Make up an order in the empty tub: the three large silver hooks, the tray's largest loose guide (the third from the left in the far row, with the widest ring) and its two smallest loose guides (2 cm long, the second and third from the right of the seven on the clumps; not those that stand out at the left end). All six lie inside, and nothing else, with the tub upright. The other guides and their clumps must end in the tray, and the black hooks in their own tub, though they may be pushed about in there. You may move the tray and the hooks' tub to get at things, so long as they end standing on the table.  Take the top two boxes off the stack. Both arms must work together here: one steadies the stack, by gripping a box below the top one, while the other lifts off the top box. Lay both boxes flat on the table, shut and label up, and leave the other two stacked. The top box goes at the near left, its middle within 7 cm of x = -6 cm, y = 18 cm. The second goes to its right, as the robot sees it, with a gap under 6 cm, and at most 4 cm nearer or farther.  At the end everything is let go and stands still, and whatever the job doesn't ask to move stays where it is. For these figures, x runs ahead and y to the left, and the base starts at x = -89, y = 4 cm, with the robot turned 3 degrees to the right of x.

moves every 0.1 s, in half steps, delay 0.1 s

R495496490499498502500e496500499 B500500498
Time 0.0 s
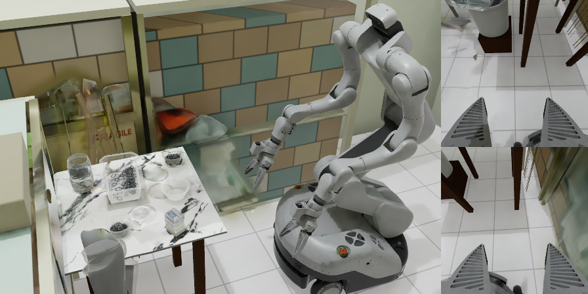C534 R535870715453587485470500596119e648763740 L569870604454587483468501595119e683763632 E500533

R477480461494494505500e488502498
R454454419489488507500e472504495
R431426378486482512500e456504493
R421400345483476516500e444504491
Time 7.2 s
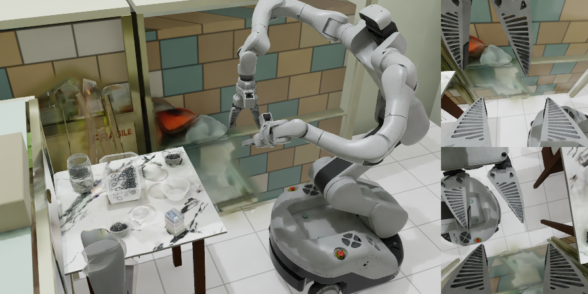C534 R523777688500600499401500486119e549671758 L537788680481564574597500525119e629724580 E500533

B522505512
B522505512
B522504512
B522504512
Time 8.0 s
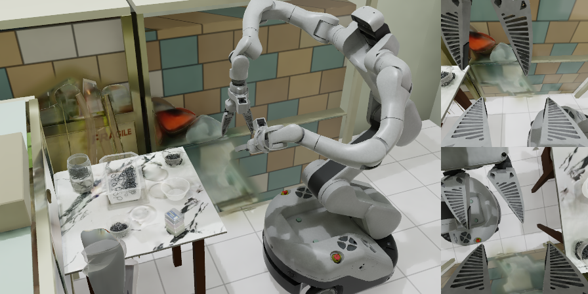C534 R515777677500600499402500481119e537671748 L529788669477564573595500530119e626724574 E500533

B522505512
B523504512
B523504512
B523504513
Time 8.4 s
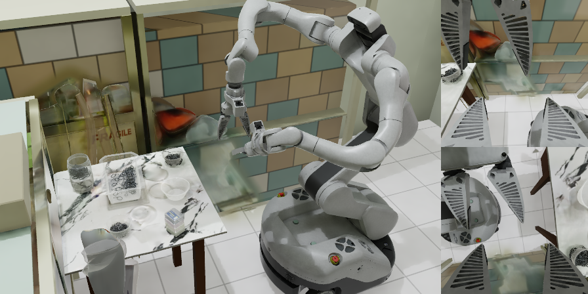C534 R511777671500600499402500479119e531671743 L525788664475564573595500532119e625724571 E500533

B523504513
B522504513
B522505512
B522505512
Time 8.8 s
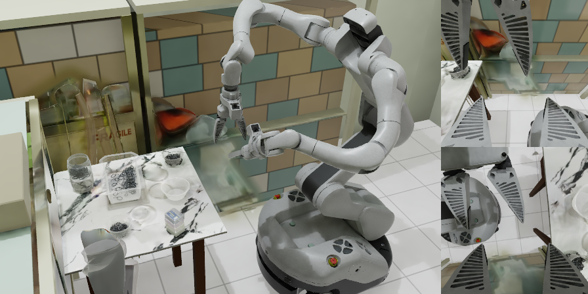C534 R507777666500600499403500477119e526671738 L522788659474564572594500534119e623724569 E500533

B522505512
B522504512
B522504512
B522504513
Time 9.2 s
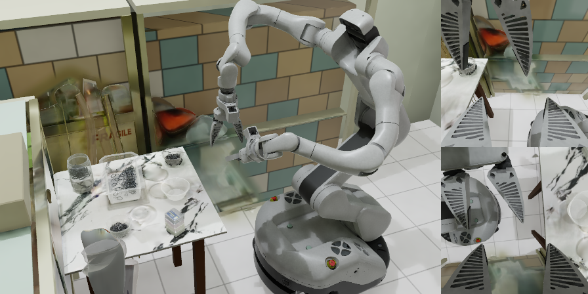C534 R503777660500600499403500474119e520671732 L518788653472564571593500537119e622724565 E500533

B522504513
B523504513
B523504512
B523504512
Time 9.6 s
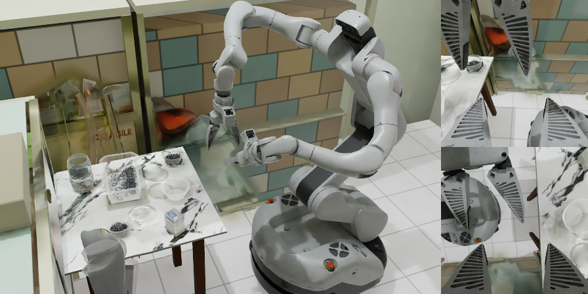C534 R500777654500600499404500472119e515671727 L515788648470564571592500539119e621724563 E500533

B523504512
B522505512
B522505513
B522505513
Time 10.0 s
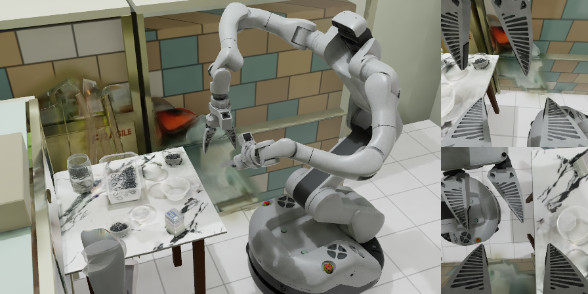C534 R497777649500600499405500469119e510671721 L511788642468564570591500541119e620724560 E500533

B522504513
B523504512
B523504512
B523504512
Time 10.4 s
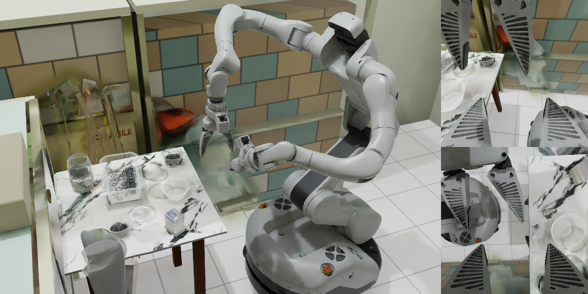C534 R493777642500600499406500467119e504671715 L508788636467564569590500544119e619724556 E500533

B523504512
B522504513
B522504512
B522504512
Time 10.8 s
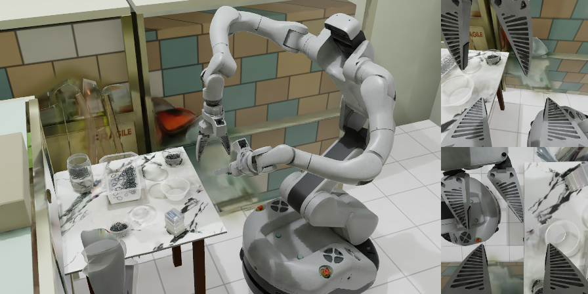C534 R491777636500600499406500465119e500671710 L505788631465564568589500546119e618724553 E500533

B522504512
B523504512
B523504513
B523504513
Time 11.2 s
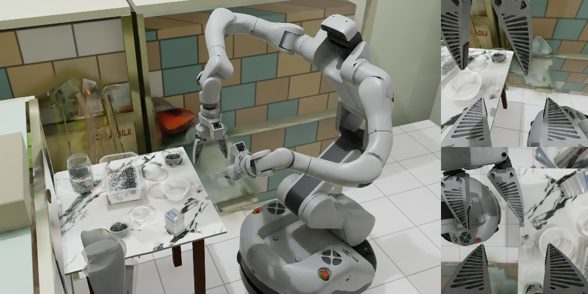C534 R488777630500600499407500463119e495671704 L503788625463564568588500548119e617724550 E500533

B523504513
B522504512
B522504512
B522504512
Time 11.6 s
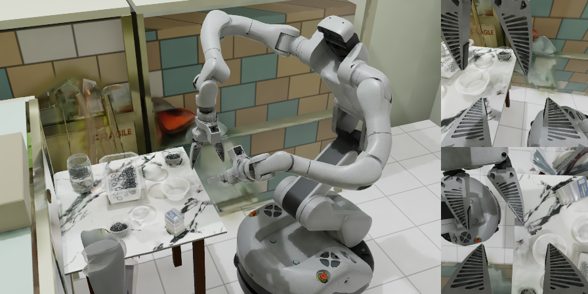C534 R484777623500600499408500460119e490671697 L500788618462564566586500550119e616724547 E500533

B522504512
B523504513
B523504512
B523504513
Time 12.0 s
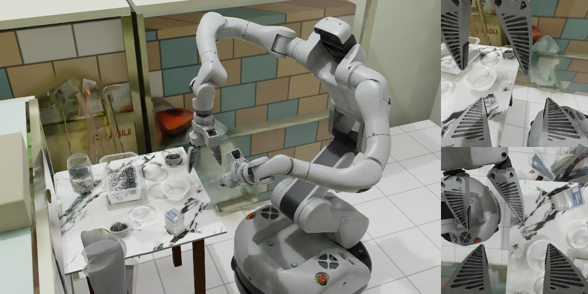C534 R482777616500600499409500458119e486671690 L497788612460564566585500552119e615724544 E500533

B523504512
B523504513
B522504513
B522504513
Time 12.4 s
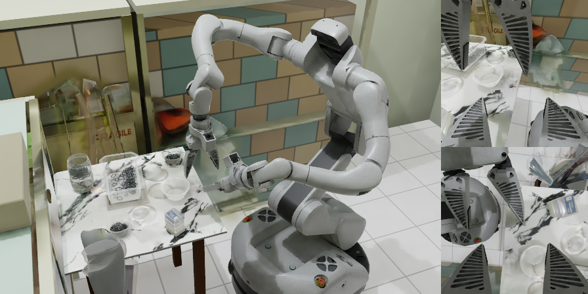C534 R479777610500600499410500455119e482671684 L495788606458564564584500554119e614724541 E500533

B522504512
B522504512
B523503512
B523503512
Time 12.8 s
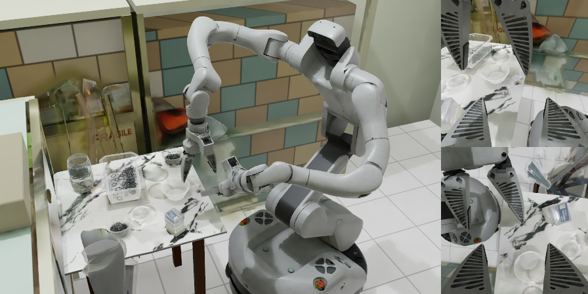C534 R477777603500600499412500453119e477671678 L493788600457564563583500557119e614724537 E500533

B523503513
B523504512
B523504512
B523504512
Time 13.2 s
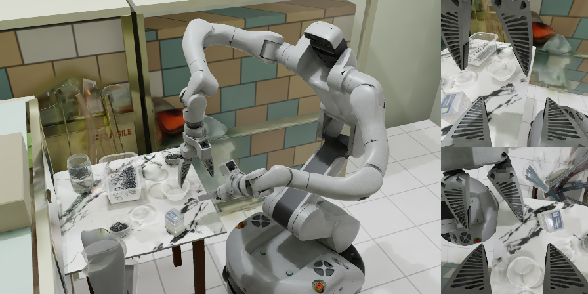C534 R475777598500600499413500451119e474671672 L491788595455564562581500558119e613724535 E500533

B523504513
B522504513
B522503513
B522503512
